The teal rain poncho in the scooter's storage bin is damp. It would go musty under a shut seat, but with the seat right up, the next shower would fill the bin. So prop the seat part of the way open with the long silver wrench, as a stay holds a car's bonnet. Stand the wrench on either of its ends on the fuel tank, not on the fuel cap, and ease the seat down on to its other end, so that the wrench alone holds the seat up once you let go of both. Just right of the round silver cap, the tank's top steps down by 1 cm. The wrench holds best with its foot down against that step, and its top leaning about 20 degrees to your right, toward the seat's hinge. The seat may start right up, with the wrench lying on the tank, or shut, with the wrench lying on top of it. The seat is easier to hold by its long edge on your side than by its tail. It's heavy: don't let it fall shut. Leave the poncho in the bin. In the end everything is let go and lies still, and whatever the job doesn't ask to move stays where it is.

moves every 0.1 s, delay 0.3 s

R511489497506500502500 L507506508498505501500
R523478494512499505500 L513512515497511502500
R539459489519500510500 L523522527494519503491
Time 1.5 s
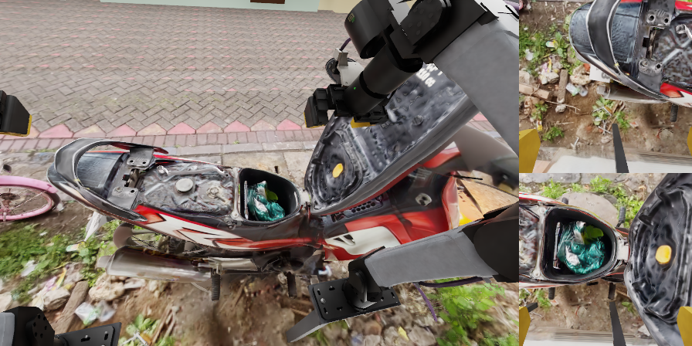C546 R545565353492588547599500517093 L393567324490588547597498523093

R547440484526500515500 L528529535492524505491
R542429481531499517500 L531532540492527507490
R532423482533497518500 L531533541493529508494
R519421484535495516500 L531533540494529508491
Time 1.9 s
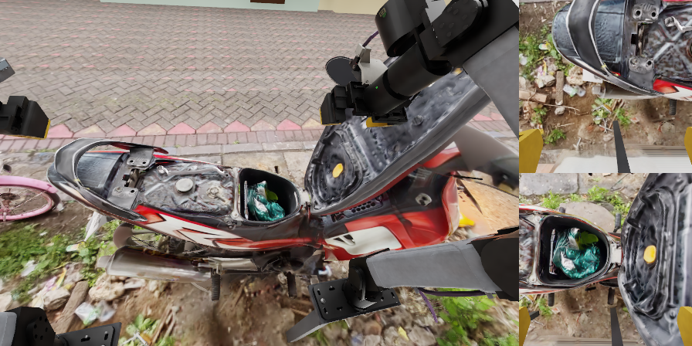C546 R555560351491584554599504511093 L399571329496590544599499511087

R512421485536494514500 L532534540495529508493
R513425484536499508500 L533535539495530508491
R514426482537502503500 L534535539495530509493
R512433481537504499500 L535534539496531509491
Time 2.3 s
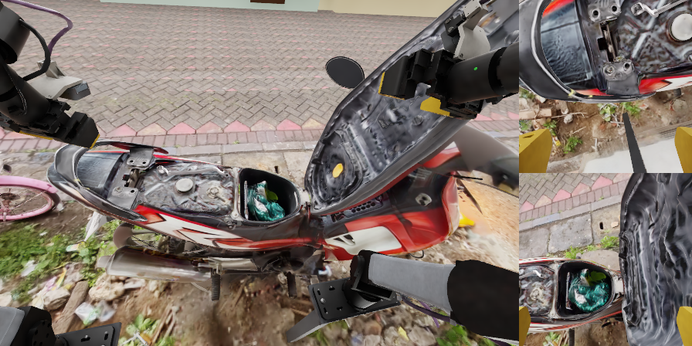C546 R570540345481561577597524505093 L412582341505593536598502481075

R504436479537502498500 L536532541497531509494
R507460479534503496500 L536531541499531508491
R513485480529505497500 L537533540499531508493
R517511487521504498500 L537536537498532508490
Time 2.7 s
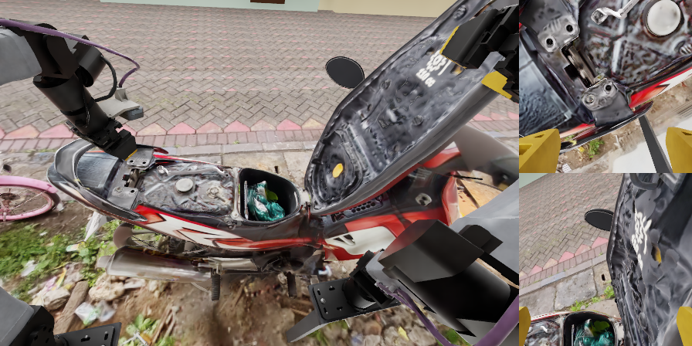C546 R583523339495532595595531495092 L424597352509597524587505451064

R516520493516502496500 L538538536498532508493
R515523499513499495500 L539540533498533508491
R516524500513501494500 L539542531497533507494
R512517501513500493500 L534538526498530507492
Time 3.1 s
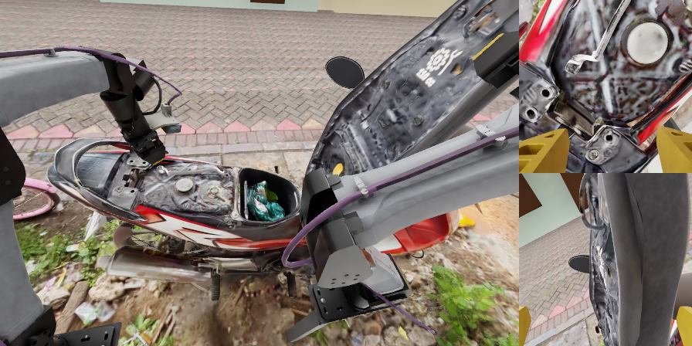C546 R592526332512505599592537487092 L438610364510598518568507427052

R508511502514500493500 L528534521498526506495
R502499502512499491500 L519525512498520506500
R498493501511499491500 L514518509498516505500
R495487500509500491500 L506510503498511504500
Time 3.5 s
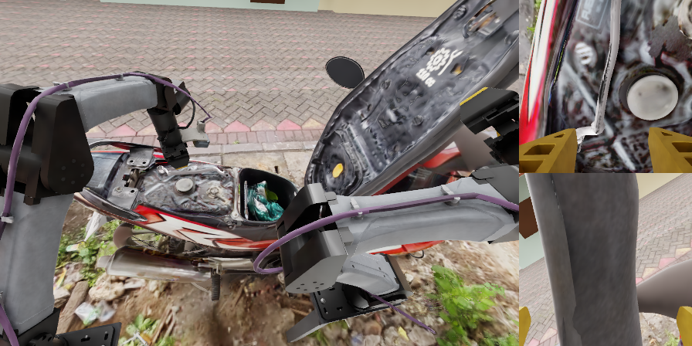C546 R600542333511495599590543492092 L451624374510599514542509410042

R497488500506501494500 L502505499498507503500
R499489500505501497500 L498504495497504503500
R501491500504502499500 L498503495497503503500
R502493500504502500500 L498503495497503502500
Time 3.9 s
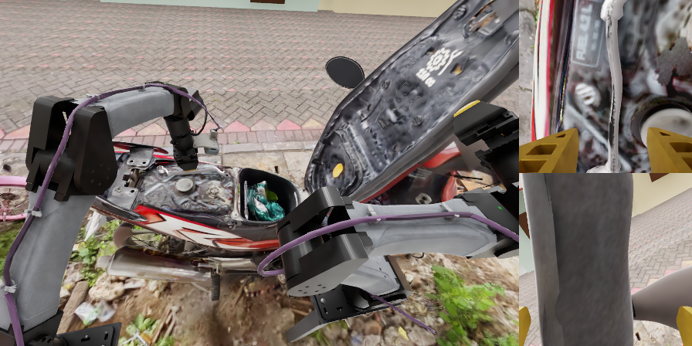C546 R601544333508488599592538497092 L456629377509599514529511405040

R503495500503502501500 L499503495497502502500
R503496500503502501500 L499503495497502502500
R503498500 L499503495497501502500
R502499500 L499503496497501501500
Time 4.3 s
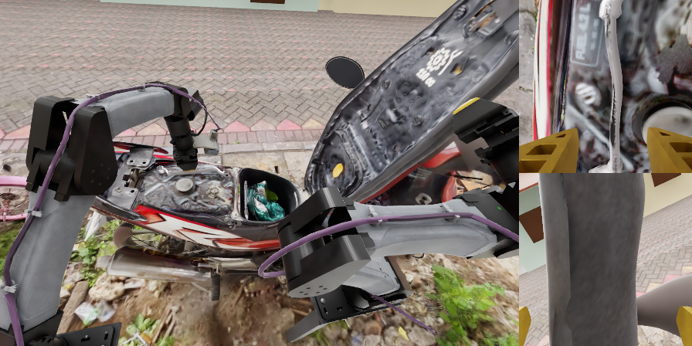C546 R600542333508486599593536498092 L456629377508599514527511404040

R502501500 L500503497
L500501498
hold
hold
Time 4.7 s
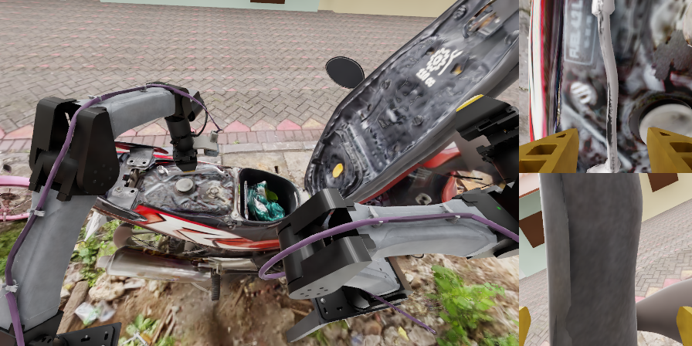C546 R600541333509484598593536497092 L455630377507599511525509404040

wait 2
R500498510501496499500 L501508502
R501496520502492499500 L503517504
R502494527503491499500 L503525505
R504490527503494498500 L503532506
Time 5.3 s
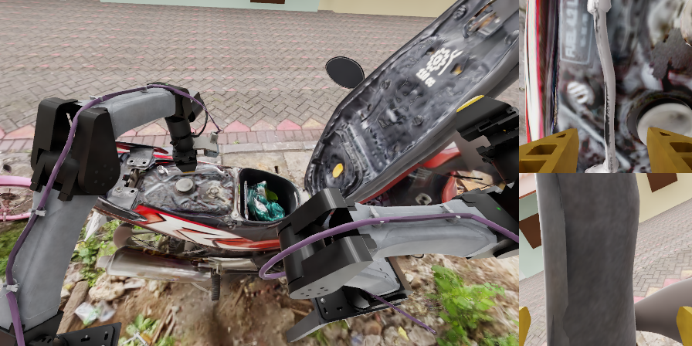C546 R601542334509483598593537498093 L455630376507599511525508404040

R502485525504498496500 L502532505
R500481524504500494500 L502529506
R501484515503503495500 L502517506
R504488506501504495500 L502507504
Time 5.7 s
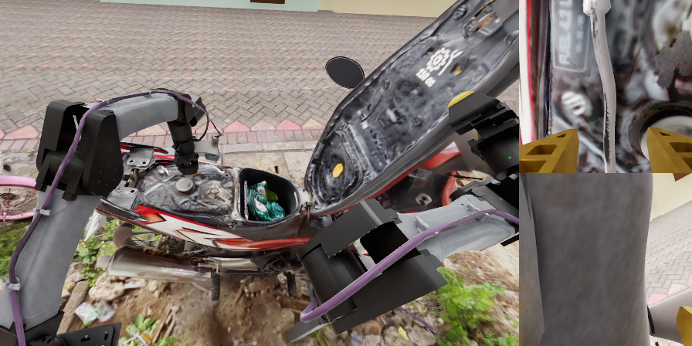C546 R601543343496482598591541511093 L456635377507599509525507403040

R504491499501505496500 L501505501
R501490498500503496500 L501505501
R499490498500502496500 L500505501
R498489498500501496500 L500505501
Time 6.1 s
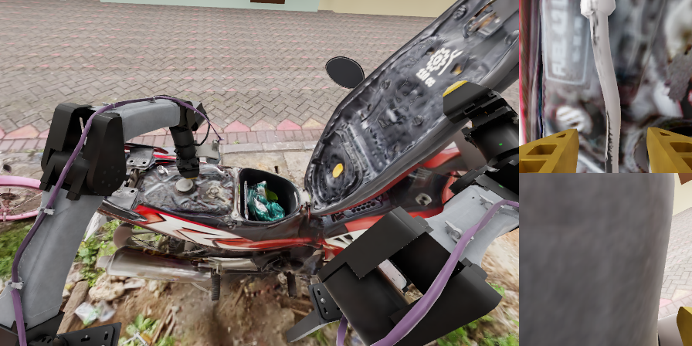C546 R601541348495479598591540513093 L456639378507599510525508403040

R498491498501501496500 L500505501
R498495498 L500505501
R499498499 L500504501
L500504499
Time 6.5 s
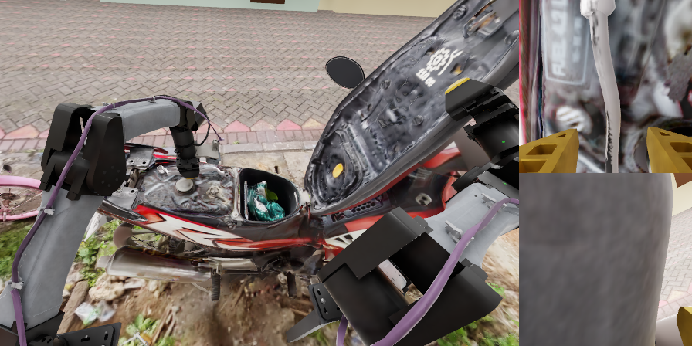C546 R601539348496480598592538511093 L456639378507599510525508403040

L500503498
L499502497
L499501495
L499501495
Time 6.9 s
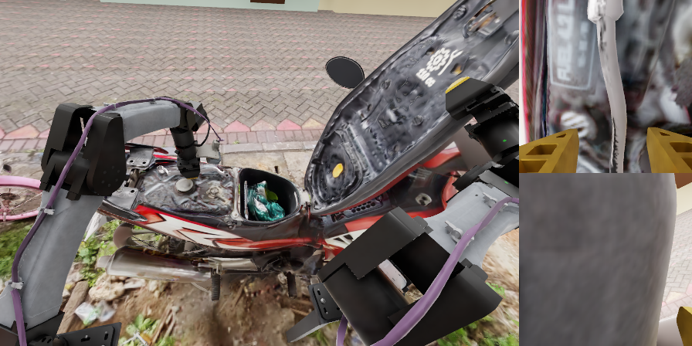C546 R601539348497480598592537511093 L456640379508599512525510404040

L499501496
R499499499500500500479 L499505496498500501480
R499500499500500500479 L499509496498500501480
R500500500500500500489 L499507498499499501470
R502501499500500500495 L500505500500499500479
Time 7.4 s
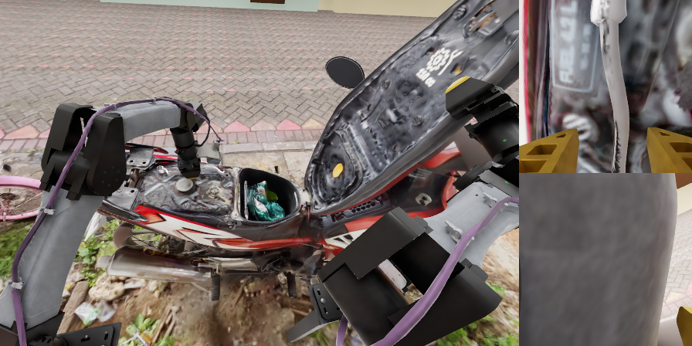C546 R601539348496480598592537511088 L456640379508599512525510404036

R502501499500500500495 L499504501500499500489
R501500499500500500495 L500504501500499500488
R501500499500500500505 L499504501500499500488
R490497498500500497500 L501491500500499497490
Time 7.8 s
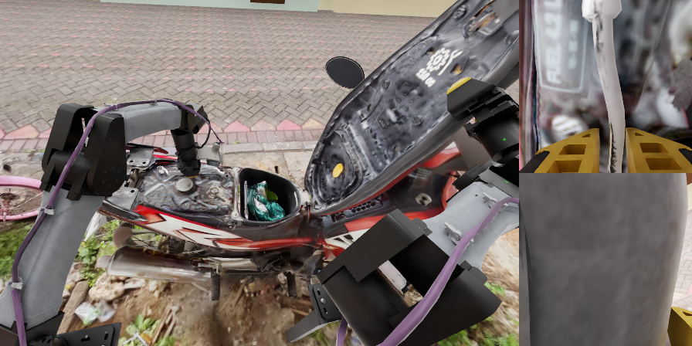C546 R600539348496480598592536512077 L456641378507599511524509403013

R480493497501501495500 L503477499500500493490
R462490497500501491500 L507466498500500487490
R444485496501500486500 L513455496500501481490
R430482495500497481500 L518445497501501475490
R421482492500492479500 L523435498503501471490
R427486493499489480500 L527430500505502470490
R440491494499491482500 L530426501507502469490
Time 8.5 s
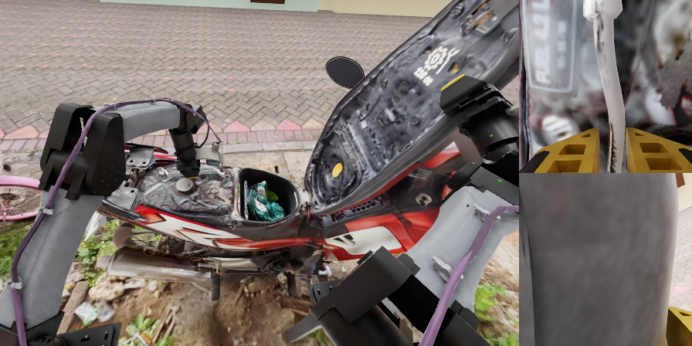C546 R597537348508480598594535500074 L457640376512599507525504403013

R457495496500496485500 L531427500508502469490
R461497496500496486500 L531430499507502468490
R462498497501496487500 L531434499507502468490
R463498497501497487500 L531436502508501468490
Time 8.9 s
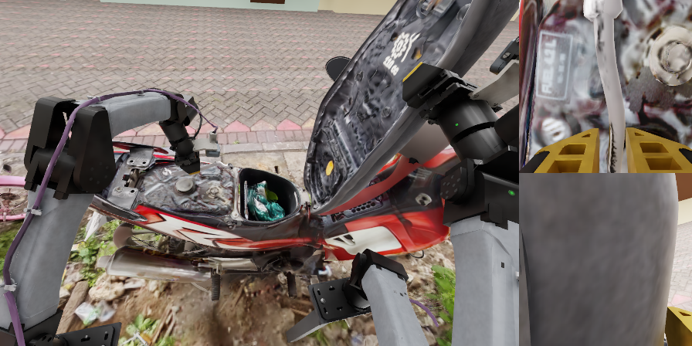C546 R576533346499479598598521505074 L462631374532595504526495403013

R461499497501497486500 L530438503509501467490
R460500497500497486500 L530436504510500467490
R454501497500497484500 L529436506511500466490
R448502497501497483500 L528435507512500465490
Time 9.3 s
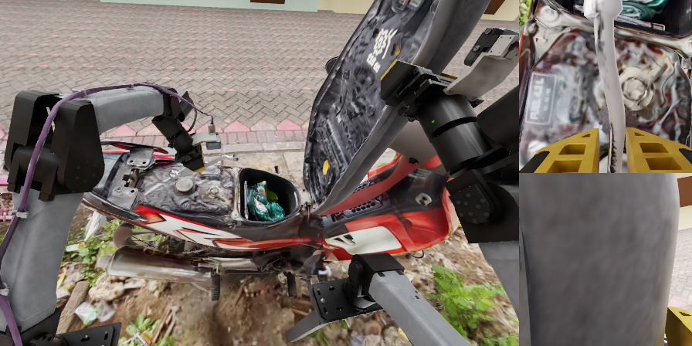C546 R566532346498479598599512505074 L468624370551586500523486404013

R437506497502497481500 L526437508512501465490
R428508496503497479500 L524439508512501465490
R421512496503497478500 L521443508512501464490
R417516497503497477500 L519446507512502464490
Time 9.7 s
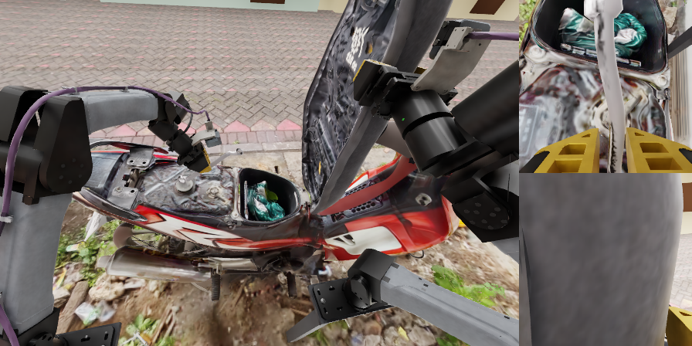C546 R554532345496482598600502504074 L473620367568573500522480405013

R416520497504497477500 L515450506512503464490
R416524498505496477500 L513453505512504464490
R419528497505495478500 L510458505512504467490
R424530498505496478500 L508462504511505471490
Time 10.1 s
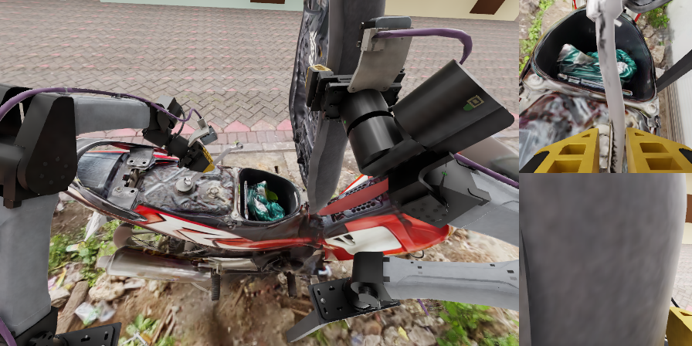C546 R532534344494484599599484503075 L475618366582556504521476405013

R437528499504497480500 L507465505511505478490
R448527499503499482500 L505469506510504483490
R466521500503500485500 L505469506510504487490
R476517500502500487500 L504469505510505489490
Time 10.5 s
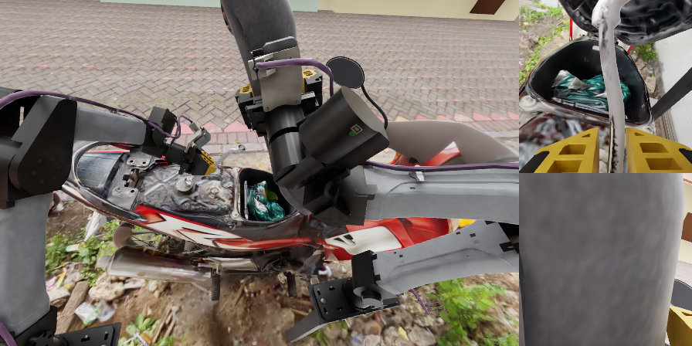C546 R506543344488484598593465506076 L476619366593538506517473405013

R488511501502500489500 L504469505510505490490
R495507501501501491500 L504469505510505490490
R498505501501501492500 L504469505510505490490
R498505501501501492500 L504469505509505490490
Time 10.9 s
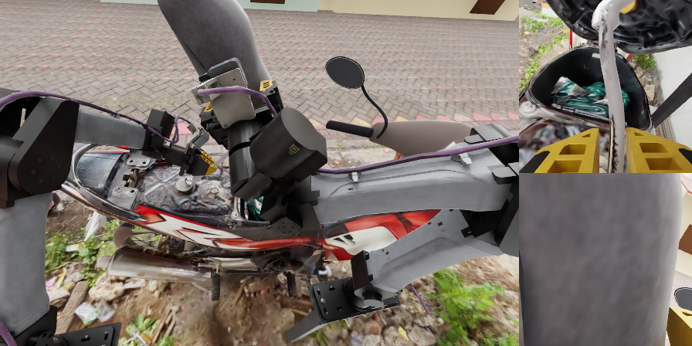C546 R494549343485484598590456506077 L476619366594534506516473405013

R499505501501501492500 L503471504509504491490
R499505501501501492500 L502475504507503493490
R499505501501501492500 L501478504506502495490
R499505501501501492500 L500483503504501497490
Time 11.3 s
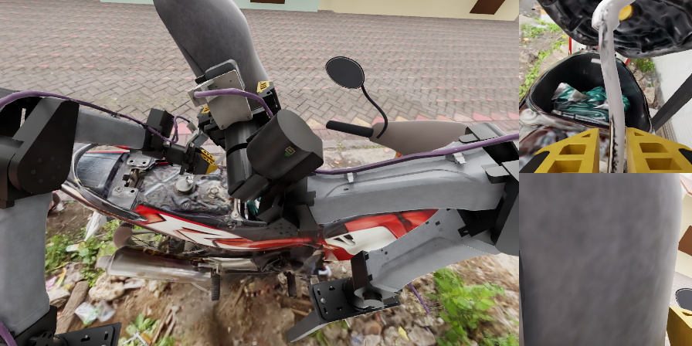C546 R493549343485484597589456506077 L477617366595530506514475404013

R499504501501501492500 L499487502503501498490
R499504501501501492500 L499491501
R499505501501501492500 L499493500
R499505501501501492500 L500496499
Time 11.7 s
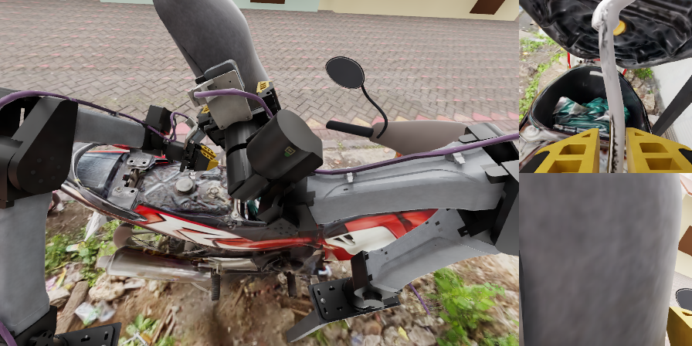C546 R493549343485483597589456506077 L478613367597525505510479403013

R499504501501501492500 L500497499
R499504501501501492500
R499504501501501492500
R500504501501501492500
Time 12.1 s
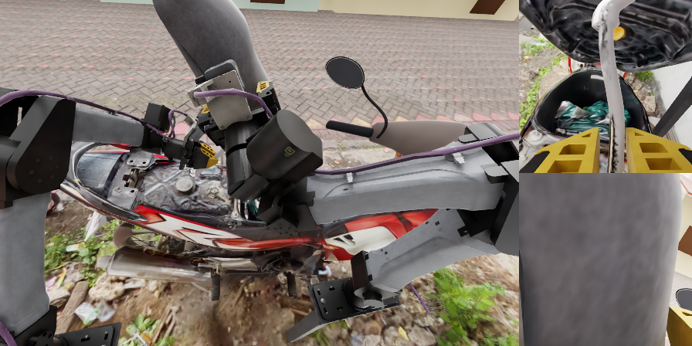C546 R493550343485483597589455506077 L477612367597524505510480403013

R500504501501501492500
R499504501501501492500
R500504501501501492500
R500504501501501492500
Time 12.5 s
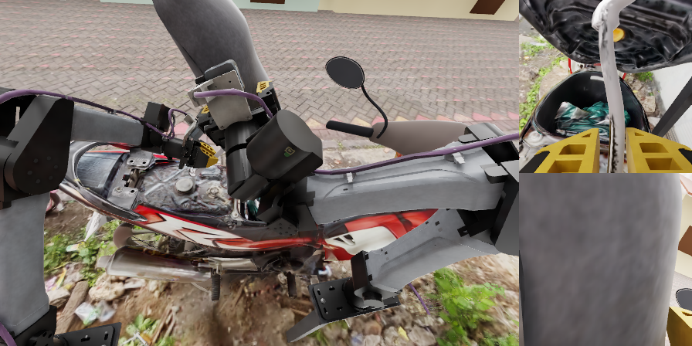C546 R493550343485483597589455506077 L477611367597524505510480403013

R500504501501501492500
R500504501501501492500 L507503501502497495490
R499505501501501492500 L513505502503495490490
R499505501501501492500 L519508501503493486490
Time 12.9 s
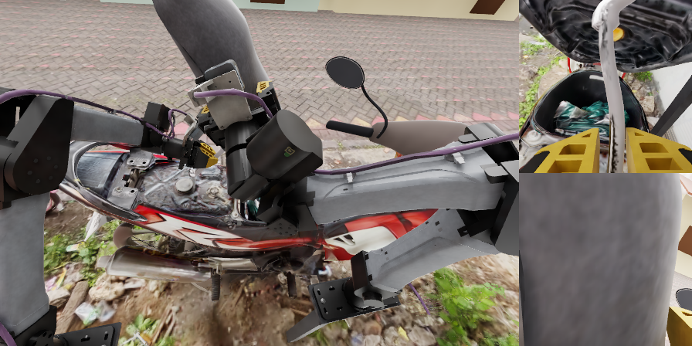C546 R493550343485483597589455506077 L477611367597524504510479403013

R500504501501501492500 L523507503505493483490
R500504501501501492500 L517508505505495486490
R500504501501501492500 L508518505504496490490
R500504501501501492500 L499533502499496495490
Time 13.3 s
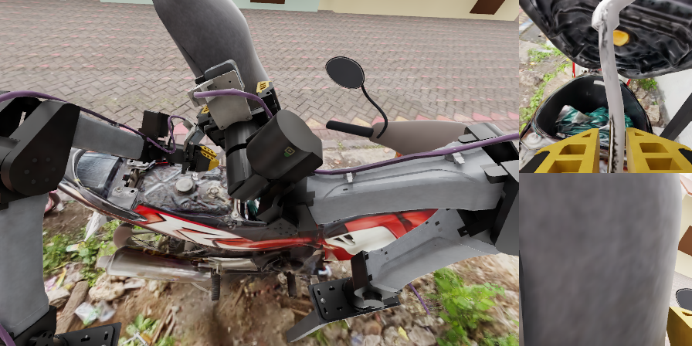C546 R493550343485483597589455506077 L479613367598517510513480403013

R499504501501501492500 L495541499496497498490
R500504501501501492500 L493542498496498499490
R500504501501501492500 L492544498496498500490
R500505501501501492500 L492544498495497500505
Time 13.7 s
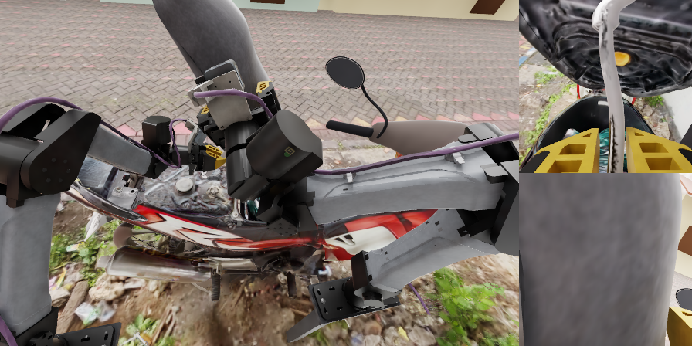C546 R493550343485483597589455506077 L482612368599506512513486402013

R500504501501501492500 L493542497495497500500
R500504501501501492500 L492536496495498501500
R500504501501501492500 L490531495495498501500
R500504501501501492500 L487526495495497501500
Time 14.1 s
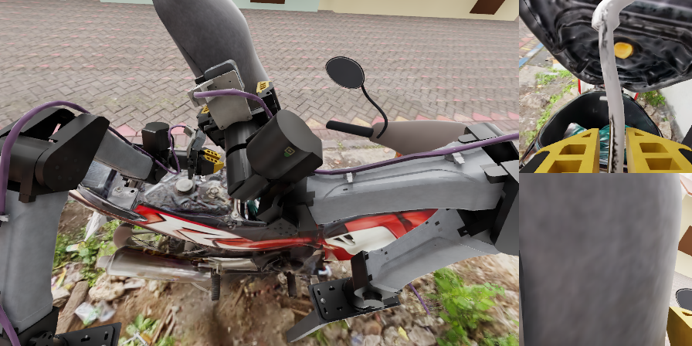C546 R493550343485483597589455506077 L481616368599505512513486402013

R500504501501501492500 L485523495494497502500
R500504501501501492500 L485519494495497502500
R500504501501501492500 L485514494495498502500
R500504501501501492500 L482512496494496503500
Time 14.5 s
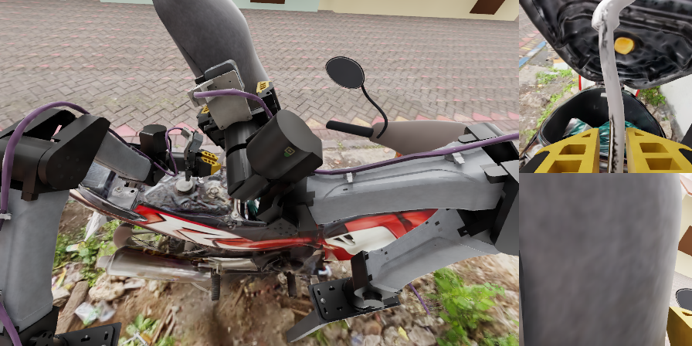C546 R493550343485483597589455506077 L478618368599505513513486402013

R500504501501501492500 L480509497493495503500
R500504501501501492500 L483509498494495502490
R500504501501501492500 L487511498494495502490
R500504501501501492500 L492514498495496502490
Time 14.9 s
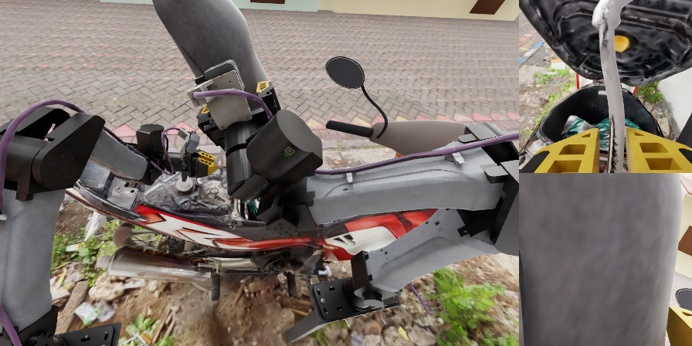C546 R493550343485483597589455506077 L476617367599506511512487402013

R500504501501501492500 L496514496495497502490
R500504501501501492500 L497514496495497501490
R499504501501501492500 L497514497495497501490
R500504501501501492500 L497514497495497501490
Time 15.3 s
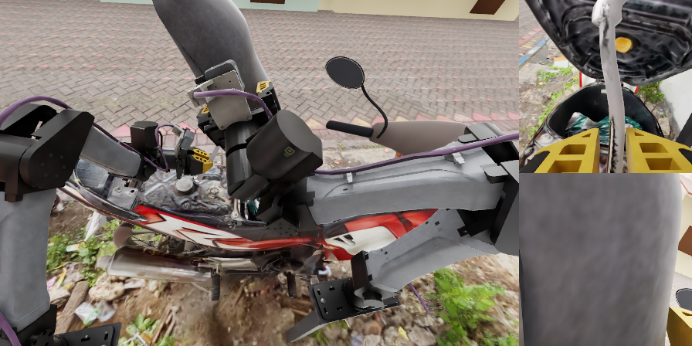C546 R493550343485483597589455506077 L473616368599506512513486402013

R500504501501501492500 L497514497495497501490
R500504501501501492500 L497514497495497501490
R500504501501501492500 L497514498495497501490
R500504501501501492500 L498513500494497501490
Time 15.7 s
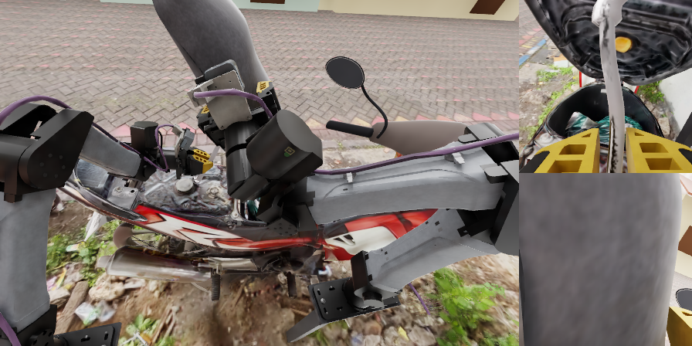C546 R493550343485483597589455506077 L473616367599506512513486402013

R500504501501501492500 L498513500493497501490
R500504501501501492500 L498513501493497501490
R500504501501501492500 L498513501493497501490
R500504501501501492500 L498512501493497501490
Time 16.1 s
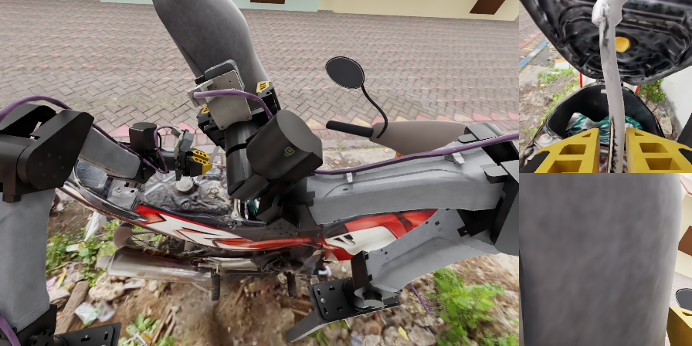C546 R493550343485483597589455506077 L473616367599506513513488402013

R500504501501501492500 L498512501493497501490
R496507501501501491500 L498503501492501498490
R493509501501501490500 L498493500491504495490
R490511501501501489500 L501488500491504493490
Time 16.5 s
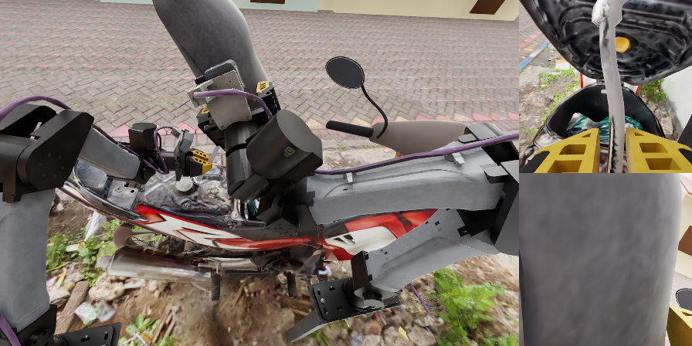C546 R493550343485483597589455506077 L473616367599506513513489402013

R488511501501501489500 L506484499493505492490
R489511501501501489500 L514489498497506494490
R489512501501501489500 L519496497502506495490
R489512501501501489500 L517505498504505497490
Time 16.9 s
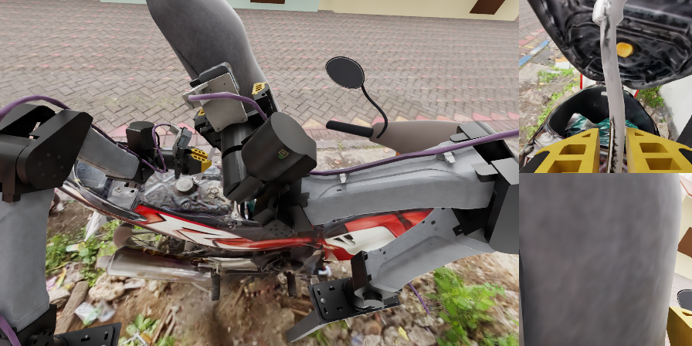C546 R491551343485483597589454506077 L472614368599504514515481403013

R489512501501501489500 L516511498506505498490
R489512501501501489500 L511513500507504499490
R489512501501501489500 L506512501508503499490
R489512501501502489500 L504512501509503499490
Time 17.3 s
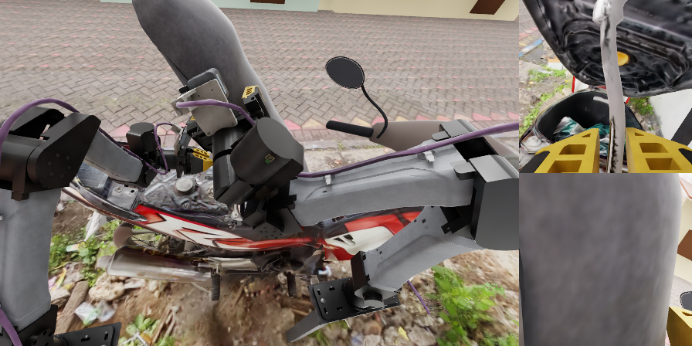C546 R487553343484484597587451506077 L474615367599501513513473405013

R490512501501502489500 L503514502509503499490
R490512501501501489500 L503518502508502499490
R491511501501501489500 L503521502506502499490
R491511501501501489500 L503521504504501500490
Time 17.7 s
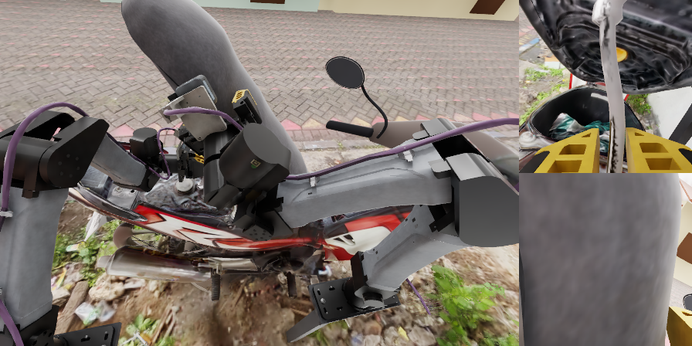C546 R484556343484484597585448506077 L475618367599500512511473404013

R490512501501502489500 L502521505
R490513501501502489500 L501519506
R491512501501501489500 L500517506
R492511501501501489500 L498514506
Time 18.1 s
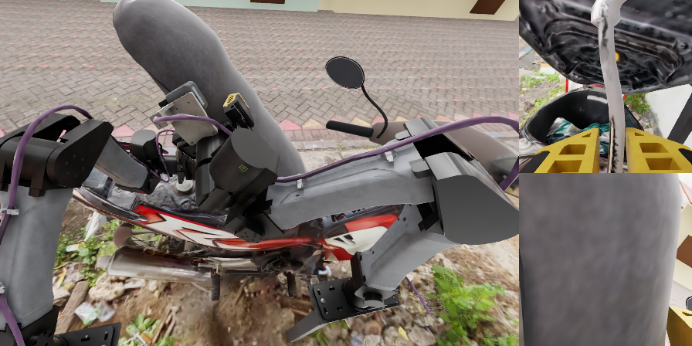C546 R480558343483484597584446506077 L475618365600498508507478403013

R492511501501501489500 L496512506
R491512501501501489500 L496510506502499502490
R492512501501501489500 L495509506502498502490
R494510501501501490500 L494508506502498502490
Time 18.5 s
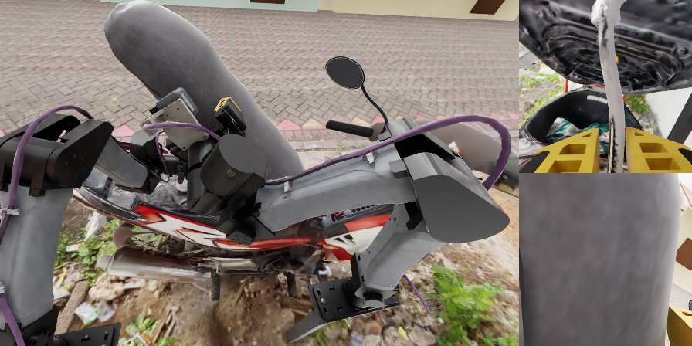C546 R477560343483485597582443505077 L475618365600498508507478403013

R494510501501501490500 L494508507501498502490
R494510501501501489500 L494507507501498502490
R494510501501501490500 L493507507501497502490
R496508501501501490500 L493507507501497502490
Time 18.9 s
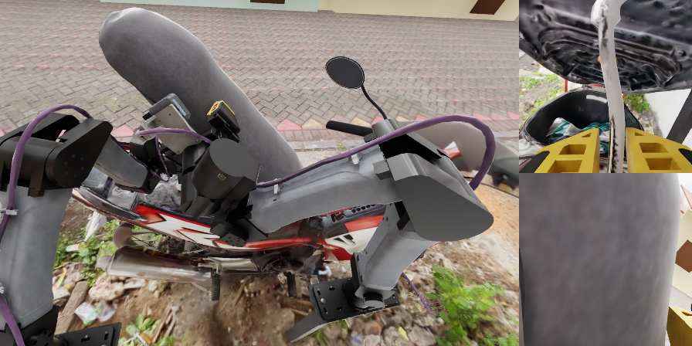C546 R475562343482485597581441505077 L475618365600499507506479402013

R498506501501501491500 L493507507500497501490
R500505501501501491500 L493507508500497501490
R501504501501502491500 L493507508501497501490
R501504501501502492500 L493507508500497501490
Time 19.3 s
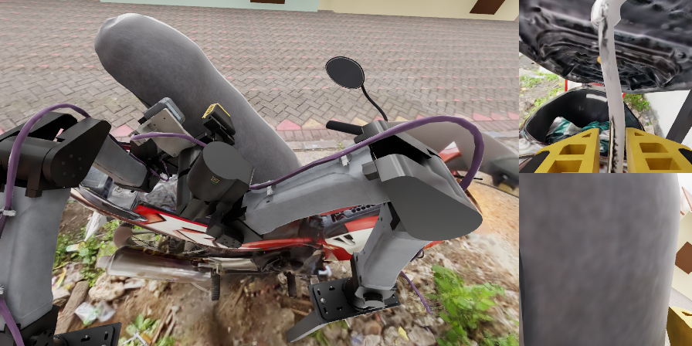C546 R473564343482485597579440505077 L475618365600500506506480402013

R501504501501501492500 L494506507
R501504501501501492500 L494506508500497501490
R502503501501501492500 L494506508500497501490
R502504501501502492500 L494507508500497501490
R498507501501502491500 L494506508500497501490
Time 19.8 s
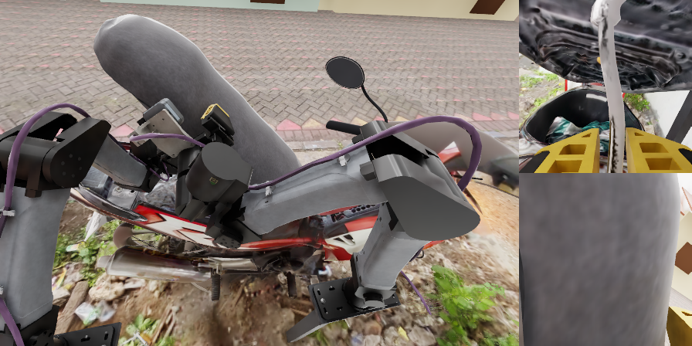C546 R472564343482485597579439505077 L475618365600500506506480402013

R495510501501502490500 L494506508500497501490
R493512501501502489500 L494506508500497501490
R493512501501502489500 L494506508500497501490
R493512501501502489500 L494506508500497501490
